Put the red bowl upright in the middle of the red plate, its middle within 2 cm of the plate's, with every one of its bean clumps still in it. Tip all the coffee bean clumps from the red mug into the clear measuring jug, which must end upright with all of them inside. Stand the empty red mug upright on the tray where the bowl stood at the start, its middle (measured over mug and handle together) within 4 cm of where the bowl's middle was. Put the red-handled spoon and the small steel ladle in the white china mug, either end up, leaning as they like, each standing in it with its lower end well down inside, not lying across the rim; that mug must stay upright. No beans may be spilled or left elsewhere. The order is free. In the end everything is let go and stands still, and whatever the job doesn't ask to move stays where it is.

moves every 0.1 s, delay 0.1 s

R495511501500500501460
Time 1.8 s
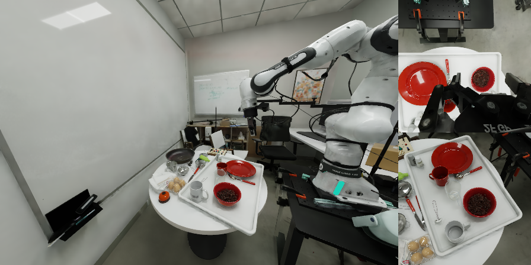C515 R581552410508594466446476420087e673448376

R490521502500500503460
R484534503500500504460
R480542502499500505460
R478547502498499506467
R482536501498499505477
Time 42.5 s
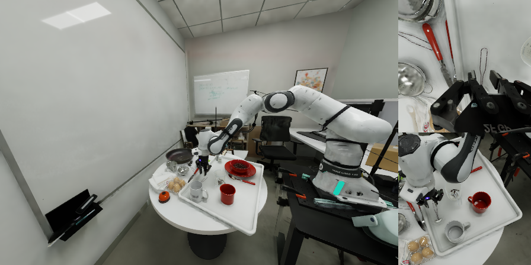C515 R503633437494600500578504438035e602503409

R514531509500499495500
R514529509500499495500
R515529509500499495500
R515529509499499495500
R513527507499499496500
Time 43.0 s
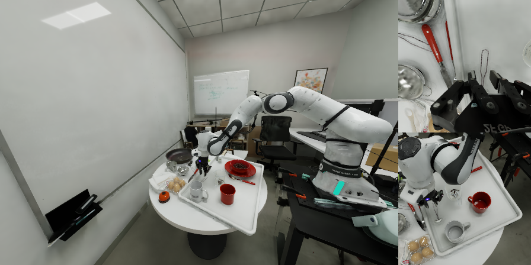C515 R504636438497600501578503438035e601506409

R509522504499500497500
R505513502
R501504500
R499497499
R499494498
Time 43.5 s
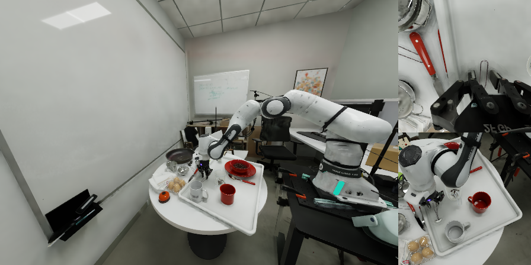C515 R507643440499600501578501438035e600510410

R500495497
R501497497
R502498497
R503498498
R503498499
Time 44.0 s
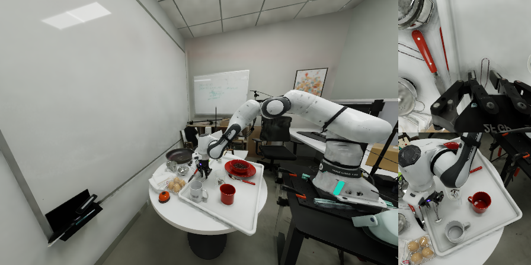C515 R506642439499600501578501438035e600510410

R503498499
R503498499
R503498499
R503498499
R503499499
R502500499
hold
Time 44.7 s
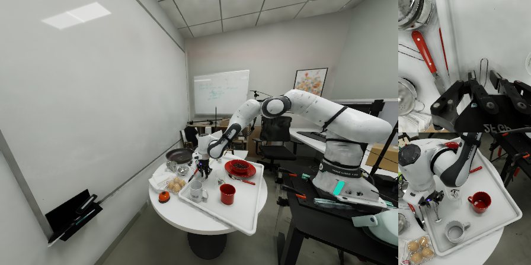C515 R507641439500600501578501438035e600509410

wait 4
R500502501
R501504500
R502506500499499500500
R503508500
R502509500
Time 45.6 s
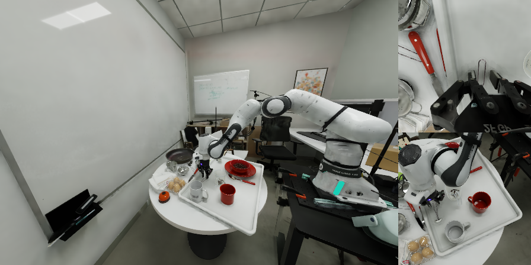C515 R508642439500600500579500438035e601509410

R502510500500499500500
R500509500
R498508500
R497507501
R496506501
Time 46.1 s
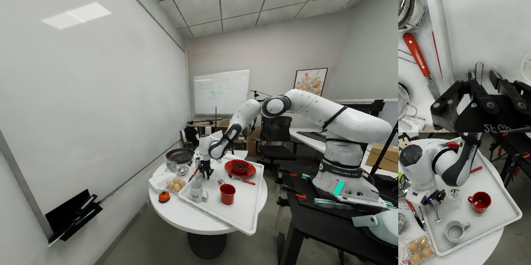C515 R509643439501600500579499439035e601509411

R496506502
R496505502
R496504502
R496502502
R497502502
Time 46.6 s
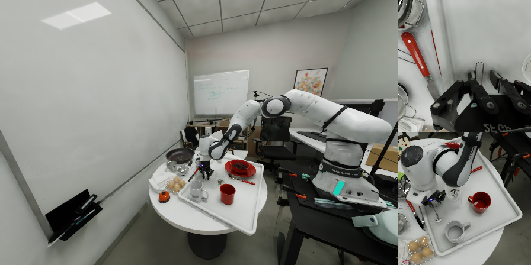C515 R509644439500600500579500439035e601510411

R497502502
R497502502
R497502502
R498502501
R499502501
R500502500
R500502500
R501502500
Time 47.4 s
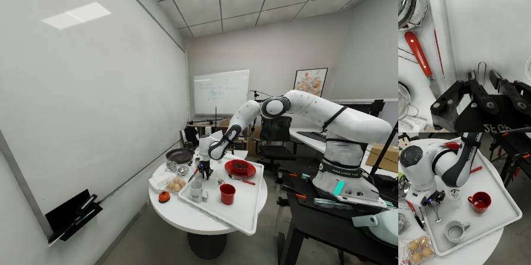C515 R508644439500600500579500439035e600510411

R501502500
R501502499
R501502499
R501502499
R501502499
R501502499
R501502500500500499466
R501502500500500499466
R501500499500500499469
R504498498500500499479e501497500
R504498499500500499487
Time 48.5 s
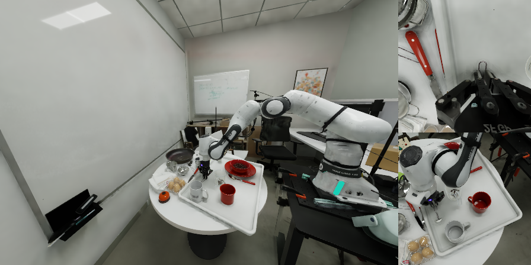C515 R508644439500600500579500439013e600510411

R504498499499501499487
R504498499499501499487
R504498499
R504498499
R504498499
R504498499
R504487499500501499490
R504476499
R503462498507497497490
R503448498514493495490
R503438495520490493490
R504433492524490492490
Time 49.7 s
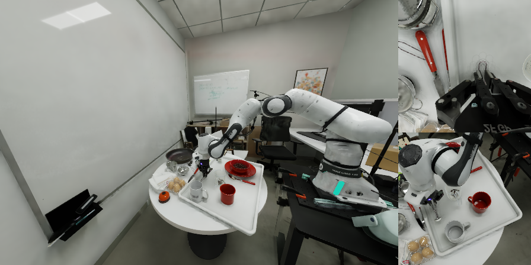C515 R507639440502600507582502443013e600507408

R504433489525490492490
R505434488525490493490
R505437488525491493490
R505438487525491494490
R503440485524491494490
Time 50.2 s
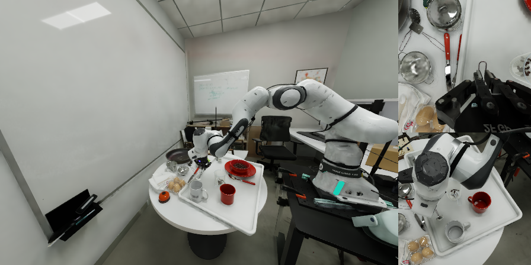C515 R505618436508591540592509461013e599496391

R501442482524490494490
R499445479524490494490
R498447476524490495490
R496451473524490495490
R494453470523490495490
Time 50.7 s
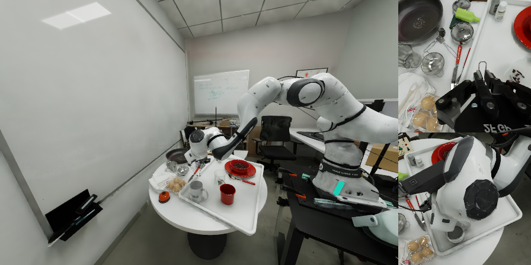C515 R502604429507576564597510478013e599491378

R491457468523490495490
R488459467523490496490
R484465465524490496490
R481472464524490497490
R480483466522491497490
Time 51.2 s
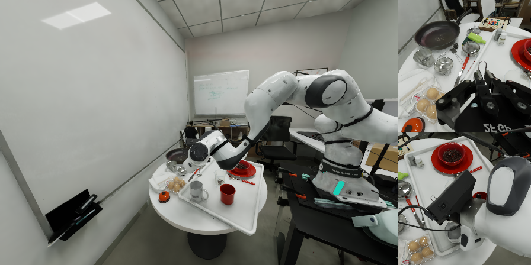C515 R499592416501554584600505496013e600492364

R479491469520491498490
R482499477518493498490
R484503484516494499490
R488510492511496500490
R490514496507498502490
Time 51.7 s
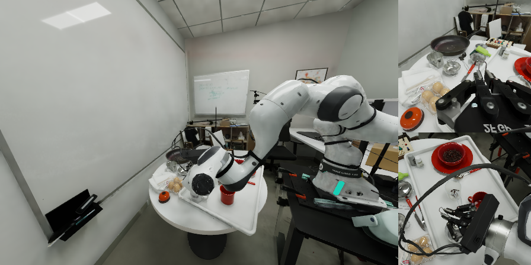C515 R495592405493534594600498508013e598501354

R492518498504500503490
R493520499503500503490
R494523498502501503490
R494524497502501503490
R494521497501501503490
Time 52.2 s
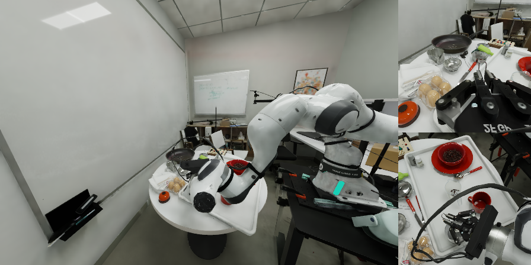C515 R494603404491530595599497510013e596510352

R495517497501501504490
R495513498500501504490
R495508498500502504490
R495505498499502503490
R495504498499502503490
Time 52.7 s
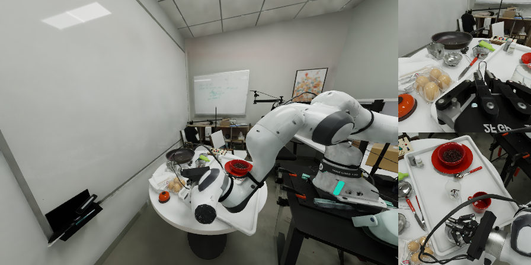C515 R494611403491529595599497511013e594518351

R496504499499502503490
R497504499499502503490
R497504499499502503490
R497501499499502503490
R497499499499502503490
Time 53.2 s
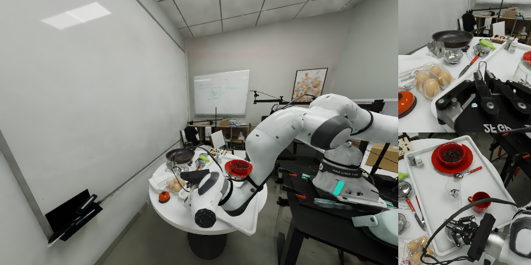C515 R493614403490528595599497511013e594521351

R497496499498503503490
R498495500498503503490
R498494500498503503490
R499495500498503503490
R499496499499502502490
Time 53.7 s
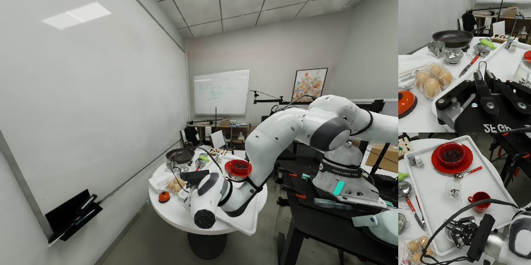C515 R493614403491528595599498510013e594522351

R500497499
hold
hold
hold
hold
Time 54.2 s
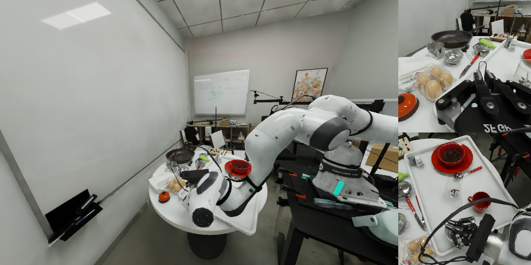C515 R492614403491529595600499509013e594522352

R501500500500500500518
R501500500500500500518
R501500500500500500518
R501500500500500500509
hold
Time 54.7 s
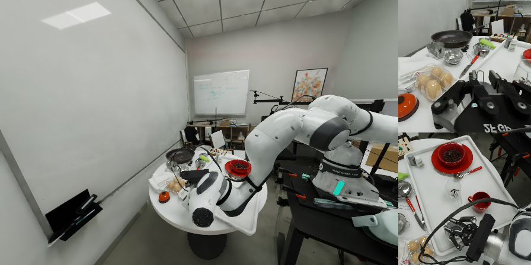C515 R492614403491529595600500509031e594522351

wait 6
R501492491
R502485482
R512479478498506503500
R523476478496512505500
R534481487494518508500
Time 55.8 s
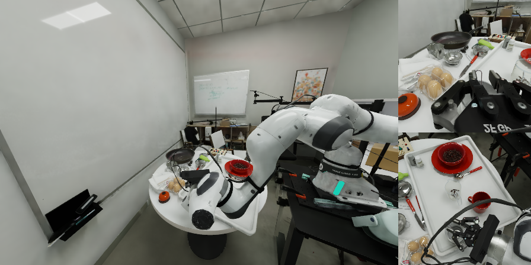C515 R494611400494529596600501506031e594521350

R541488497492521510500
R545495506492522510500
R547500511492523511500
R547502512491523511500
R547503512491524511500
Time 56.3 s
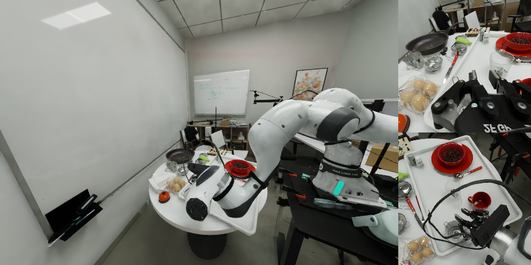C515 R508609399515537592597513479031e595514351

R547502512491524511500
R547502511491524511500
R547502511491524511500
R547503510491523512500
R546504510491523512500
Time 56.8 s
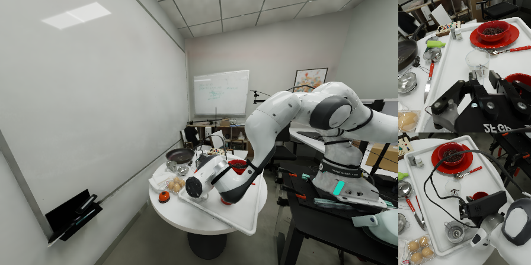C515 R524611404537548580583522449031e596506357

R545505510491523513500
R545507510491523513500
R544507510491523513500
R544508510491523514500
R544508510491523514500
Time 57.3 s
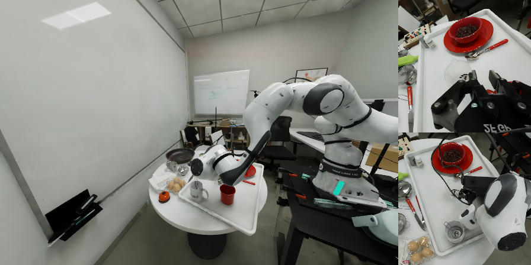C515 R541615409551560561560526424031e598496364

R544508510491523514500
R544507509491523514500
R543508509491523514500
R543508509491523514500
R542508510492523515500
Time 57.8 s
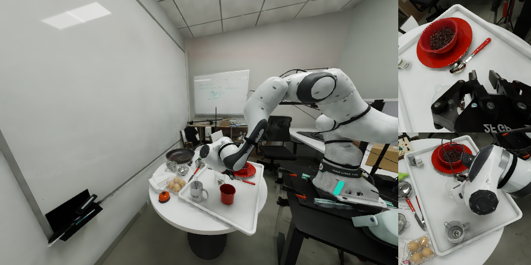C515 R556620414557572538530524408031e602487374

R542509510492523515500
R541509510493524514500
R541509510493524514500
R539511511493524514500
R538512511493523514500
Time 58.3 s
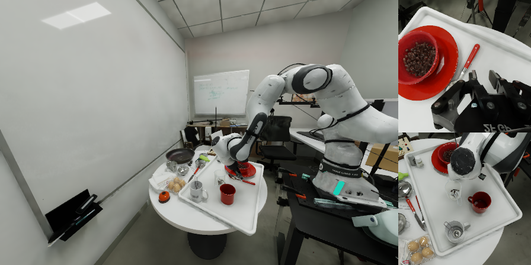C515 R573626418553584510494516401031e608478384

R526507508495516511500
R523507508496514510500
R518507505496513510500
R516508504496512510500
R512505504497508508500
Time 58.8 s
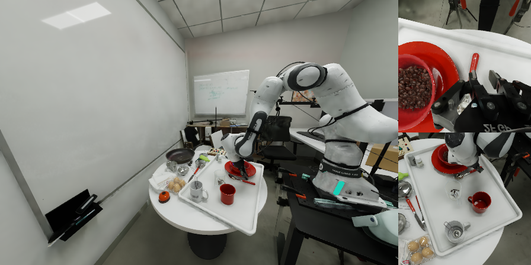C515 R582631421546589496472510405031e612476391

R508505504496506507500
R504505503496505507500
R502506503497505507500
R502506504497504507500
R502507504497503506500
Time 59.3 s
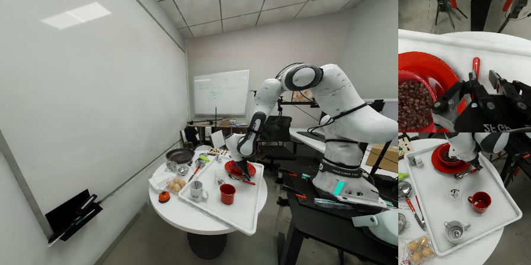C515 R586634422541591488460506409031e614475395

R502507504497503506500
R502508505498502506500
R501508505498501506500
R500507505499500505500
R498505504499499504500
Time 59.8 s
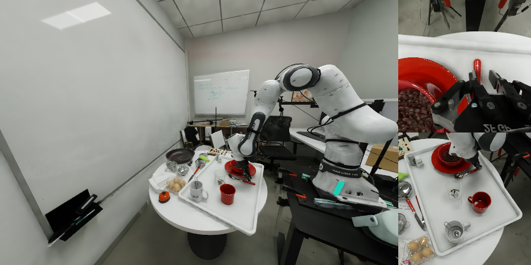C515 R588636422536592483454502411031e614475398

R497504504499498503500
R497503504499497503500
R497503504499497503500
R498503504499498502500
R499502503
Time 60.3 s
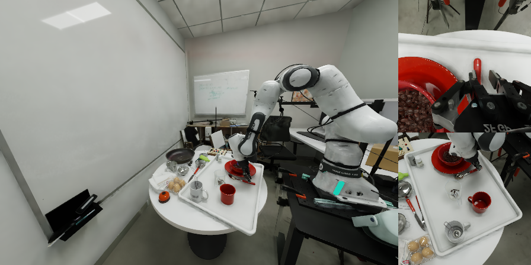C515 R587637423534592483454501411031e615476399

R499501502
hold
hold
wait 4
R499504501
R499508501
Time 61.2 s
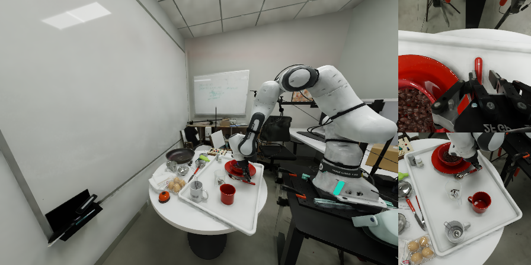C515 R587637423534593483455500411031e614476399

R497511502
R495513503
R491512504
R487510505
R484508504
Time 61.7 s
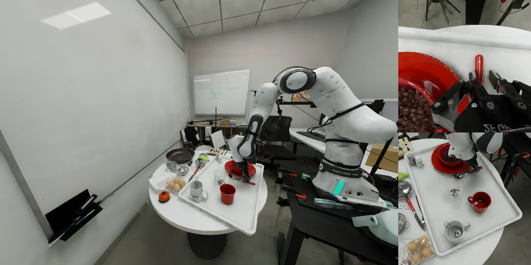C515 R586640424534592483455500411031e613478400

R483505504
R485504502
R490502501
R493501500
R493500500
